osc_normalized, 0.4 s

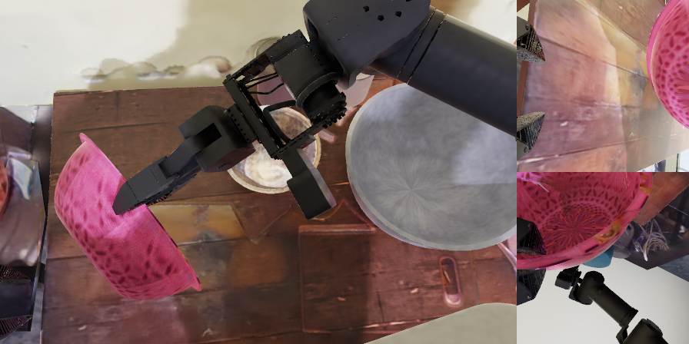R 344 204 313, -35 82 -44, -41 29 87, 13. L 291 432 48, 16 -79 -59, -98 -20 0, 55. Camera 148 59 819, 42 -2 -91, -5 -100 0

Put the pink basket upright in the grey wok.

[0.041, -0.405, 0.293, -0.210, -0.342, -0.010, 1.00, 0.000, 0.000, 0.000, 0.000, 0.000, 0.000, -0.19]
